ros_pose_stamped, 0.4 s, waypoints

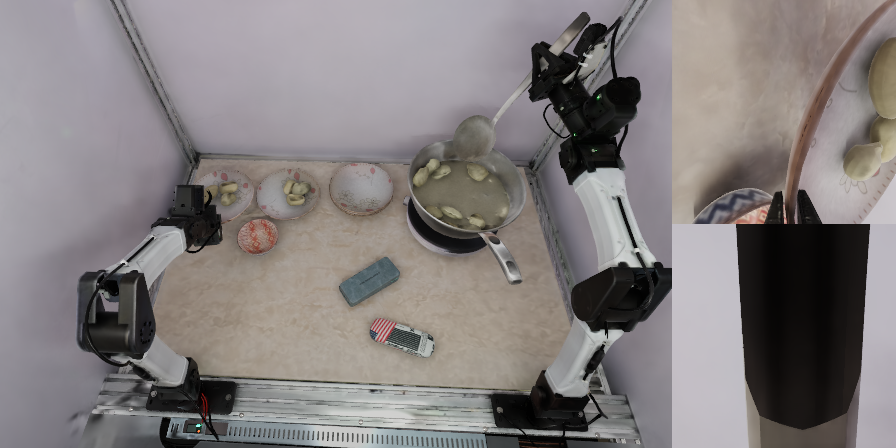R 576 -320 529, 86 40 31, 44 -90 -6, 9. L 420 408 105, 59 2 -80, 80 11 59, 5. Camera -127 42 965, 54 4 -84, 5 -100 -1
right_pose: {position: {x: 0.5757, y: -0.3198, z: 0.5290}, orientation: {x: -0.577, y: -0.109, z: -0.784, w: 0.201}}
right_gripper: {position: 0.0088}
left_pose: {position: {x: 0.4202, y: 0.4076, z: 0.1047}, orientation: {x: 0.630, y: 0.711, z: 0.215, w: 0.228}}
left_gripper: {position: 0.0055}

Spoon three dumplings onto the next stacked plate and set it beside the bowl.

right_pose: {position: {x: 0.5757, y: -0.3198, z: 0.5291}, orientation: {x: -0.577, y: -0.109, z: -0.784, w: 0.201}}
right_gripper: {position: 0.0000}
left_pose: {position: {x: 0.4271, y: 0.4246, z: 0.0953}, orientation: {x: 0.613, y: 0.721, z: 0.248, w: 0.206}}
left_gripper: {position: 0.0000}
